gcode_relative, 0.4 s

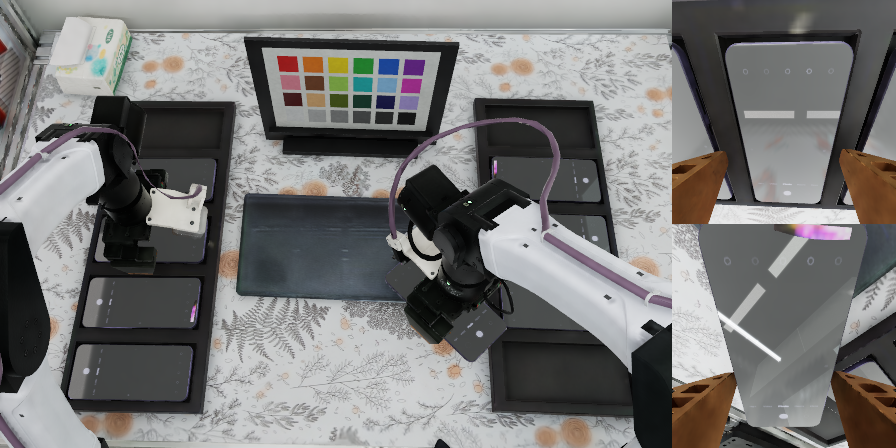R 243 -137 71, -5 -3 -100, 69 -72 -1, 75. L 361 297 40, 4 1 -100, -100 0 -4, 89. Camera -6 -3 863, 42 3 -91, 2 -100 -2

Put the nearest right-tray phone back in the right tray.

T1 G91 G1 X-21.4 Y-46.4 Z0.9 A-0.9 B-0.3 C10.7 S62.5
T2 G91 G1 X0.0 Y-0.1 Z0.3 A0.0 B0.0 C0.0 S88.4
